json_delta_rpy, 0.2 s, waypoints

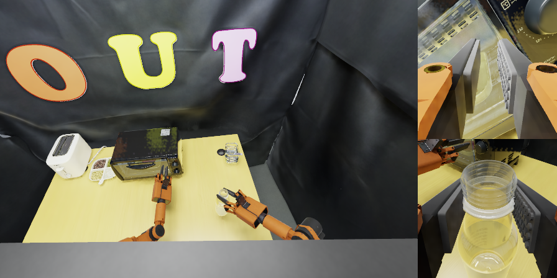R 386 -64 251, 65 63 -42, 70 -71 0, 33. L 578 232 146, 99 10 -14, 1 -82 -57, 14. Base. Camera 56 0 982, 66 -1 -75, -1 -100 0

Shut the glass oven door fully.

{"right": {"position": {"x": 0.0, "y": -0.1, "z": 0.0}, "grip": 0.41}, "left": {"position": {"x": 0.6, "y": 0.0, "z": -0.1}, "grip": 0.22}}
